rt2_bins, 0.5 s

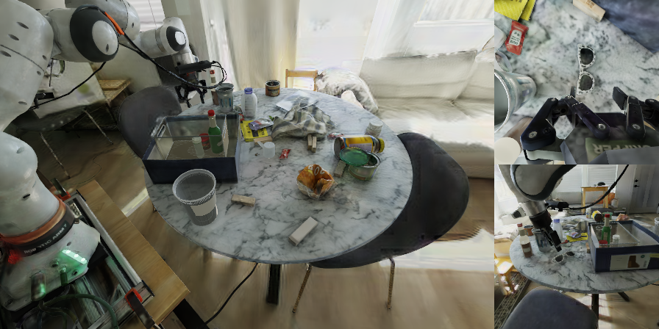R 658 282 84, -11 -27 -96, -96 27 3, 64. Camera 125 -572 576, 52 52 -68, 67 -74 -6

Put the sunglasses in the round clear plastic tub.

0 128 128 128 129 128 127 62
